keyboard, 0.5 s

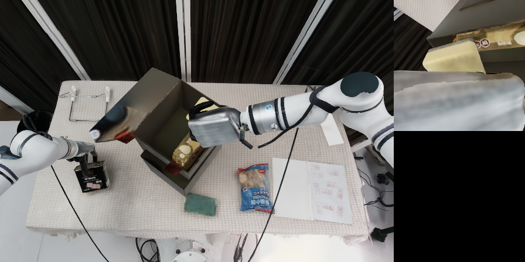R 40 517 247, 2 82 58, -84 33 -43, 67, tips -22 88 124, -33 143 138, -31 81 79, -47 80 71, -69 77 75. L -343 801 171, 32 71 -63, -8 68 73, 47, tips 9 91 122, 25 129 144, 27 77 83, 41 81 70, 58 76 64. Camera 861, 2 93 37, 100 -2 0

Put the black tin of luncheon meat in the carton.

R> a54 r2 w44 i4 l3 x33 L> x32
